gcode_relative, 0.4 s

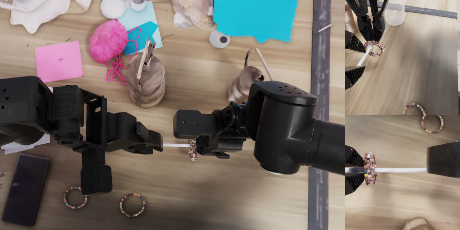R 359 -73 79, -5 30 -95, 99 17 0, 7. L 330 35 141, 4 -57 -82, -19 80 -57, 21. Camera 147 -30 974, 29 4 -96, 13 -99 0

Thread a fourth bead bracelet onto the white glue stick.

T1 G91 G1 X0.0 Y0.0 Z0.0 A0.0 B0.0 C0.0 S0.0
T2 G91 G1 X-40.2 Y15.7 Z-19.4 A10.8 B0.7 C0.1 S24.3
